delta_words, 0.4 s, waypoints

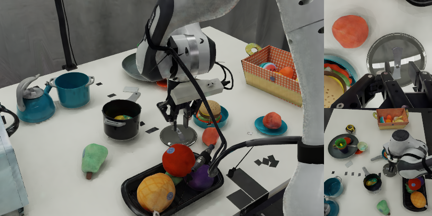R 50 650 858, 1 100 0, -92 1 -39, 34. Camera 698, 0 57 82, 100 0 0

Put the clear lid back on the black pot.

R left 3 down 25 away 6 ccw 1 tipleft 1 open 1
